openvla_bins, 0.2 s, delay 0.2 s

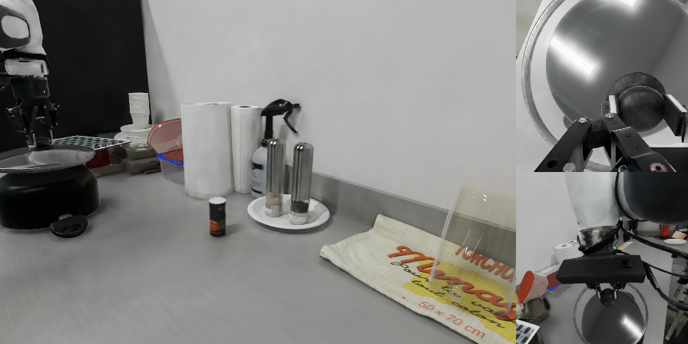R -568 -79 848, -3 95 30, 25 -28 93, 47. Camera 399, 2 -95 -31

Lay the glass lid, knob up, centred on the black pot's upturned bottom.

128 138 131 128 128 128 19
